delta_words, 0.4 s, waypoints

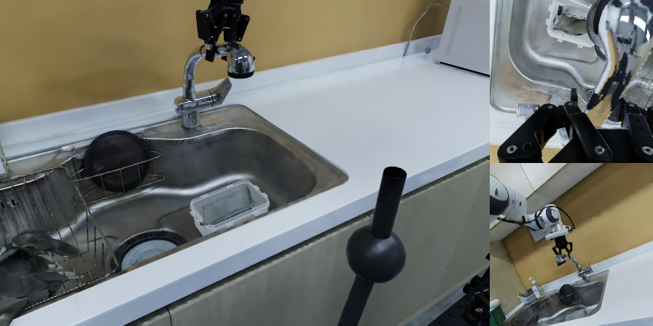R -59 247 848, -18 98 -9, -67 -19 -72, 45. Camera 759, 0 53 85, 100 0 0

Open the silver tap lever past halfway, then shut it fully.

R right 45 up 50 away 41 tipaway 8 cw 2 tipleft 4 open 18
